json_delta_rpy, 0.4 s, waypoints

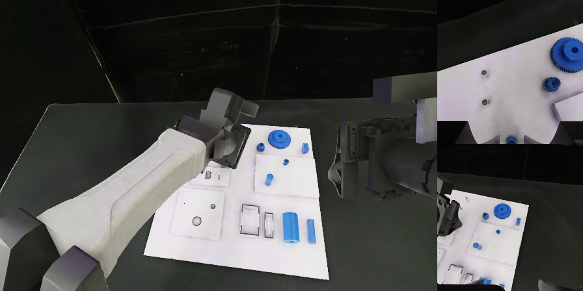R 332 -242 200, 70 3 -71, 4 -100 0, 73. L 484 -50 26, 50 -31 -81, -52 -85 0, 32. Camera 182 -21 533, 57 -1 -82, -7 -100 -4

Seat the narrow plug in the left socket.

{"right": {"position": {"x": -0.1, "y": 0.0, "z": -0.2}, "rotation": {"roll": 0.0, "pitch": 0.1, "yaw": 0.0}}, "left": {"position": {"x": -0.3, "y": 0.2, "z": -0.5}, "rotation": {"roll": 0.0, "pitch": 0.1, "yaw": 0.0}, "grip": 0.00}}
